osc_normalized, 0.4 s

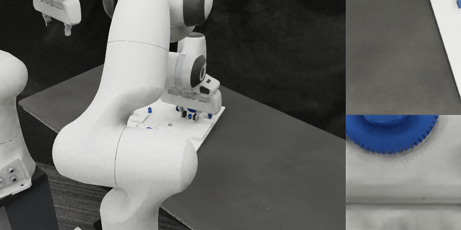R 527 31 37, -2 -1 -100, 28 -96 0, 29. L 324 400 305, -5 1 -100, -2 -100 -1, 78. Camera -382 -705 840, 62 55 -57, 66 -75 0

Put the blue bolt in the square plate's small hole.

[-0.001, 0.001, 0.003, 0.000, 0.000, 0.000, 0.18, 0.000, 0.000, 0.000, 0.000, 0.000, 0.000, -1.00]
